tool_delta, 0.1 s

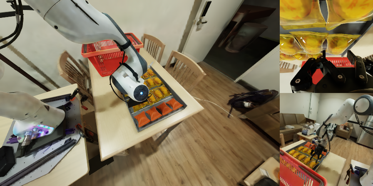R -94 511 434, -29 69 66, -92 -1 -39, 62. Camera 575, 0 80 61, 100 1 0

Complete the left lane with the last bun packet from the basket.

R495500484500500500499
